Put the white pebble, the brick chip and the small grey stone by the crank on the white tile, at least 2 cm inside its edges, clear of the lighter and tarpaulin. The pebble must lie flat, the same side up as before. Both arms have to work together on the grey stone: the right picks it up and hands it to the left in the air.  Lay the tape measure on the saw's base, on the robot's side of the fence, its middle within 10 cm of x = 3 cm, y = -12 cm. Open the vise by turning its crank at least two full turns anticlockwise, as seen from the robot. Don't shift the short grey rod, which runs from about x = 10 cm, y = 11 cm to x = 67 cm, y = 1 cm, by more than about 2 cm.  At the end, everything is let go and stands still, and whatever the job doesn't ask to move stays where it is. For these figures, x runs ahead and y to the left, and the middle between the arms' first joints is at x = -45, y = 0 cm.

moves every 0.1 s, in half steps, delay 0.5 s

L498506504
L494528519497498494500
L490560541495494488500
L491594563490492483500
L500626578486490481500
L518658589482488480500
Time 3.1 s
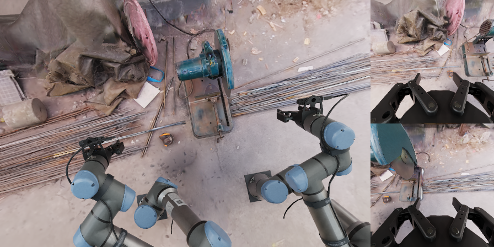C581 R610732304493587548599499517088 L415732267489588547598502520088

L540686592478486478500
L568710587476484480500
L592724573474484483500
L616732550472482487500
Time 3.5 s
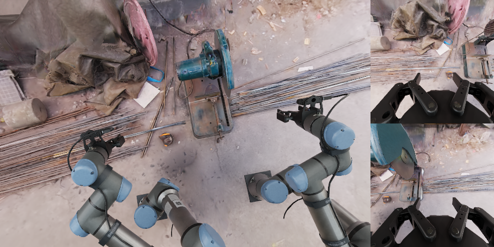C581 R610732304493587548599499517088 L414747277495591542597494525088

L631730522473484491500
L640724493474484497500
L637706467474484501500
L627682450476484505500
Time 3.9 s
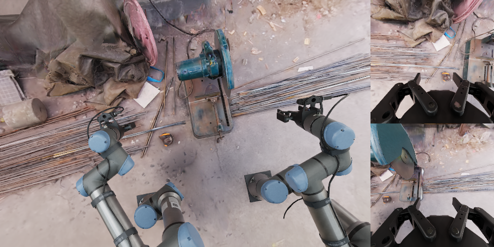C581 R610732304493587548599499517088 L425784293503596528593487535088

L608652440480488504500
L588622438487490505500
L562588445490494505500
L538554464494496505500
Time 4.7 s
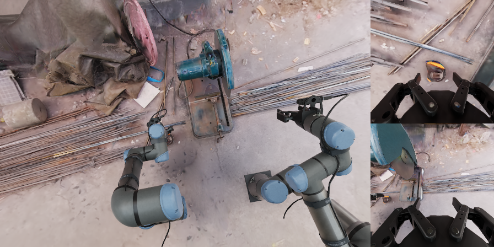C581 R610732304493587548599499517088 L466848283501600502584499554088

hold
hold
L500512500500498500500
L502524500
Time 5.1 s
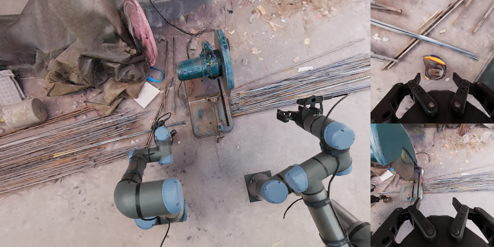C581 R610732304493587548599499517088 L468851281500600500584500554088

L504534498498496500500
L504526496
L502526498
L500528500
L502534498
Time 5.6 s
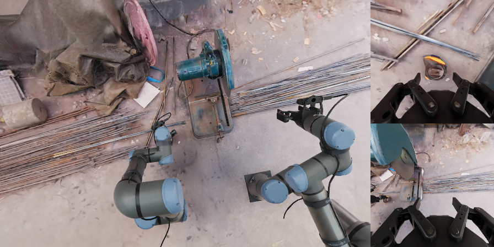C581 R610732304493587548599499517088 L468853281500600500584500555088

L502534498
L502534498
L500524498
L500518500
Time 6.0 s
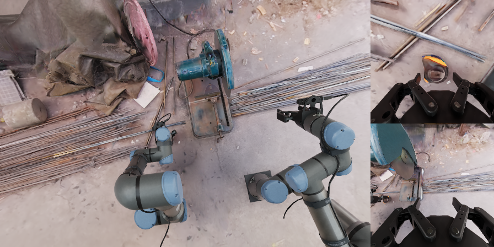C581 R610732304493587548599499517088 L469858280500600500583500555088

L500516500
L500514500500498500460
L500506500500498500460
L500500500500500500460
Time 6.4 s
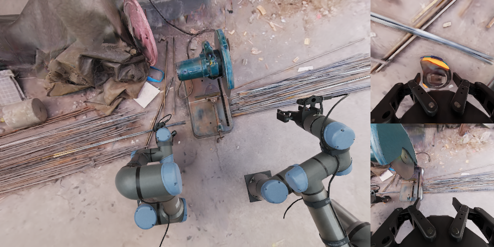C581 R610732304493587548599499517088 L469864280500600500583500555088

L502500498500500498460
L502500498500500500460
L500500500500500500460
hold
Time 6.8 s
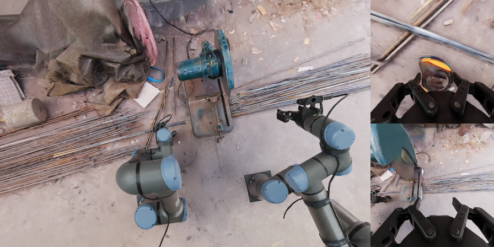C581 R610732304493587548599499517088 L468865280499600500583500556077

hold
hold
hold
L500490500
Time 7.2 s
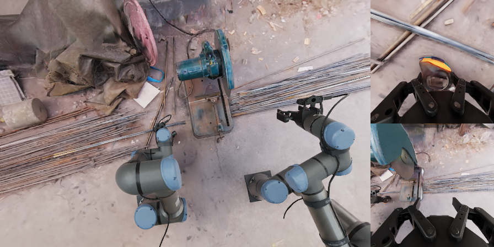C581 R610732304493587548599499517088 L469865280500600500583500556078

L500476500
L500466500
L500466500
L500468500
L500468500
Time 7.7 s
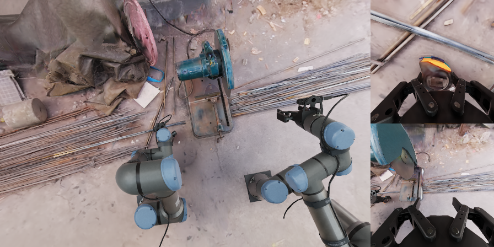C581 R610732304493587548599499517088 L469865280500600500583500556078

L500468500
L500466502
L500466502
L500466502
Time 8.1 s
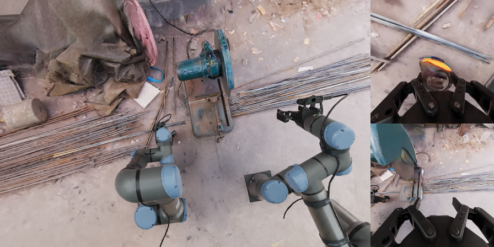C581 R610732304493587548599499517088 L469859280500600500583500556078

L500466502
L500468502
L500480502
L500492500
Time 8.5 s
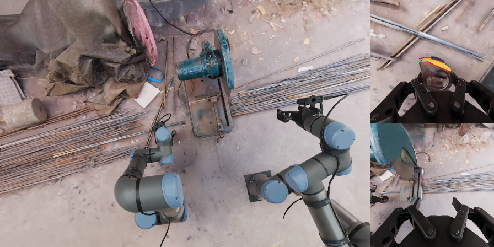C581 R610732304493587548599499517088 L469853280500600500583500556078

hold
hold
L511496513502506500490
L543488544502524498490
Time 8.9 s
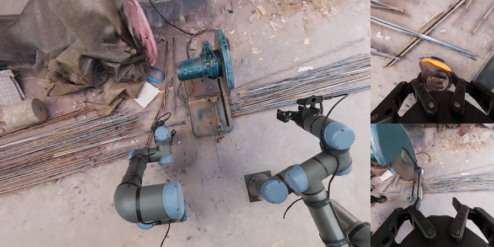C581 R610732304493587548599499517088 L469848280500600500583500556078

L590478585503550494490
L639470612503572492490
L677464616505584491490
L702460603507588491490
L702460579507584491490
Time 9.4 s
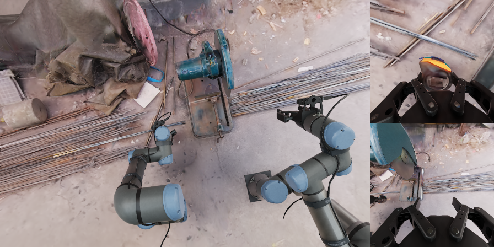C581 R610732304493587548599499517088 L471847283500600501585500552078

L675466552505568493490
L620478527504544496490
L555492510500520498490
L514498502500506500490
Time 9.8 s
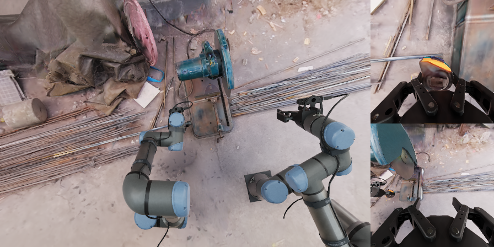C581 R610732304493587548599499517088 L500841303506600502600494505078

hold
hold
hold
hold
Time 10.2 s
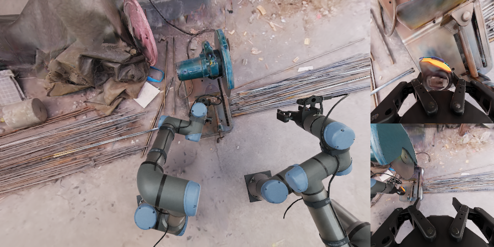C581 R610732304493587548599499517088 L524836310510599502596491473078

L502512500
L502524500
L502534500
L502536500
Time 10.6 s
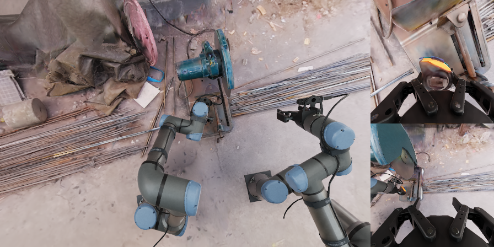C581 R610732304493587548599499517088 L524836310510599502596491472078

L502524500
L502518498
L500512498
L500512498
L500506500
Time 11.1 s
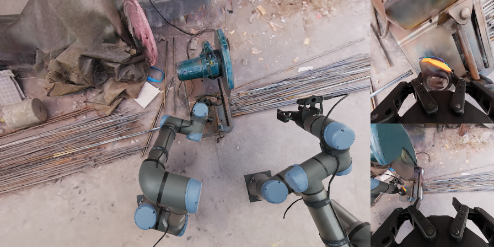C581 R610732304493587548599499517088 L525841310510599502596491472078

L500502500500500500514
L500502500500500500510
L500502500500500500510
L500502500500500500507
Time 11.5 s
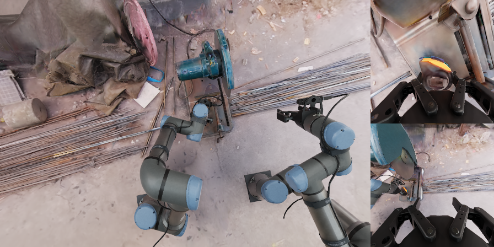C581 R610732304493587548599499517088 L525843310510599502596491472078

hold
hold
hold
hold
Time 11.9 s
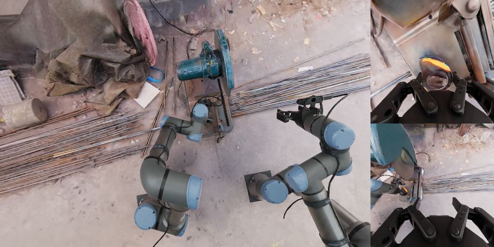C581 R610732304493587548599499517088 L525843310510599502596491472088

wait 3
L498488500
L498476498
L496466498
L496462500
L496468502
L496466502
L496468502
L494462503
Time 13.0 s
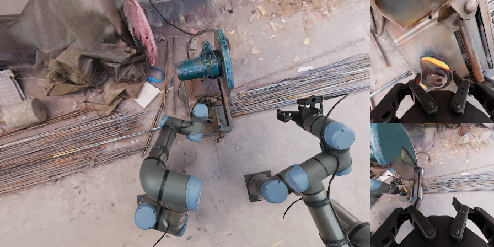C581 R610732304493587548599499517088 L525841310510599502596491472087

L496464502
L496466502
L498480502
L498490502
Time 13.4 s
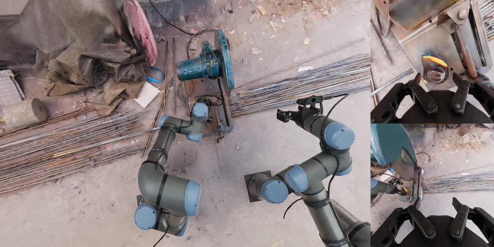C581 R610732304493587548599499517088 L524835310510599502596491472087

L498496502
L498496502
L498496502
hold
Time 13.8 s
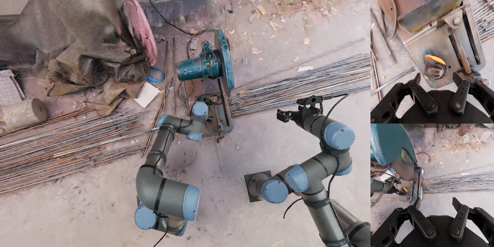C581 R610732304493587548599499517088 L524830310510599502596491472087

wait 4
L504490496500504498500
L508464481505512489500
L516426460510524481500
L521392433519536472500
L527370413527546467500
L529360392534554464500
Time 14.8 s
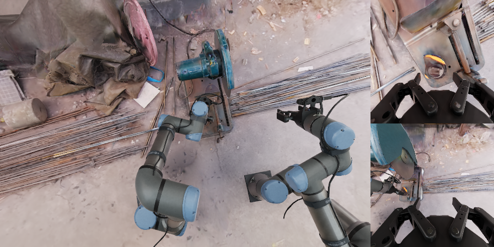C581 R610732304493587548599499517088 L524830310510599502595491472087

L531362380541558465500
L532370370547560467500
L530386368551556468500
L527406376549552473500
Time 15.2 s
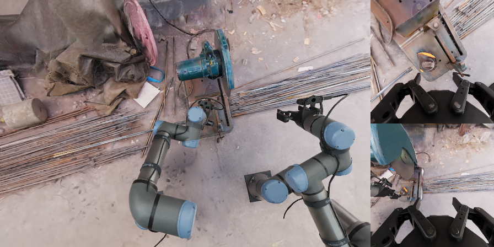C581 R610732304493587548599499517088 L527812299527596508585480452087

L522430391544542479500
L519450415536532484500
L512472444523520489500
L505490475510510495500
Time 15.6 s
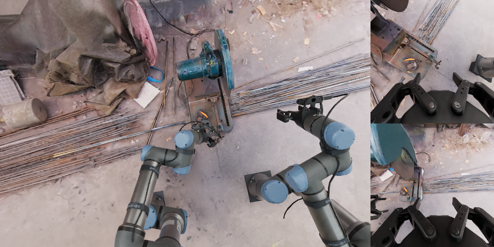C581 R610732304493587548599499517088 L533788276552583519557483419087

L501500494
hold
hold
hold
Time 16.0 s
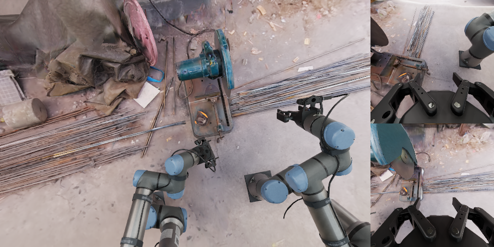C581 R610732304493587548599499517088 L537777260566571525536499407087

R498504500
R492512505500494496500
R483526510497486492500
R473542515497476488500
R465558516495470487500
R458574517494462483500
R451586515494456479500
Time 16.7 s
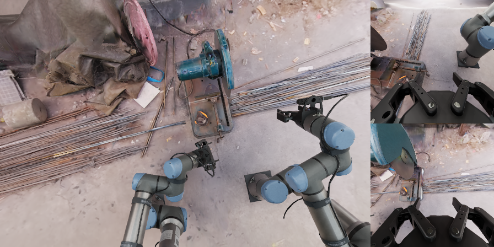C581 R609732304493587548598498517088 L537777259566571524535500406087

R445596514493450477500
R443606510493446475500
R442614504491440473500
R441624496491436473500
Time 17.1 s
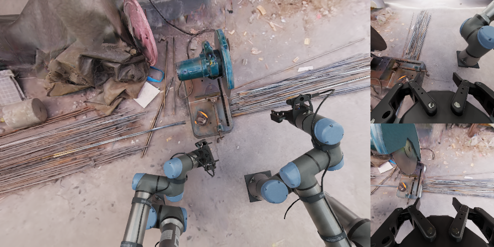C581 R604742307492589544593491535088 L537777259566571524535500406087

R443628490491432473500
R446634482491428473500
R451636473491426471500
R458638462489424471500
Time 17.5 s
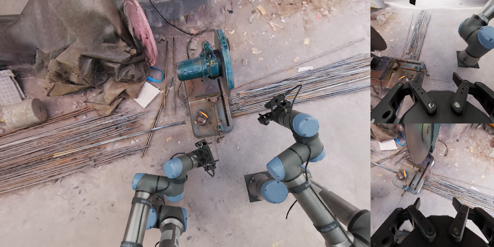C581 R594760309493592538574480564088 L537777259566571524535500406087

R465634455489424473500
R472632449489422475500
R480626444489422475500
R489622439487422475500
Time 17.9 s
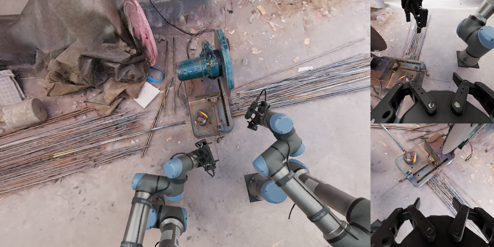C581 R584784306495595529534474590088 L537777259566571524535500406087

R499614436487424477500
R507606435488428479500
R513594434488430481500
R517584438488434481500
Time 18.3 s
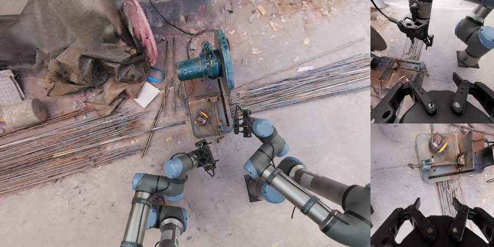C581 R578809297499598521483479596088 L537777259566571524535500406087

R522576441488438483500
R526566445488442485500
R529556451489448487500
R527546455491454489500
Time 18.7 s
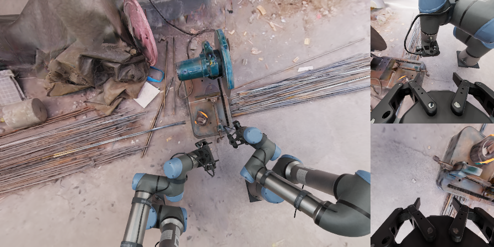C581 R579828286505599514439492579088 L537777259566571524535500406087

R524538463491462491500
R521528470493470493500
R516520480495478494500
R509512487498486498500
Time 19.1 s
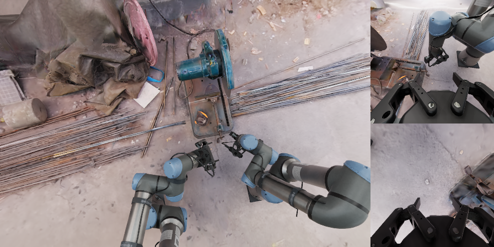C581 R584841275510599509414504551088 L537777259566571524535500406087

R504506496498494498500
hold
hold
hold
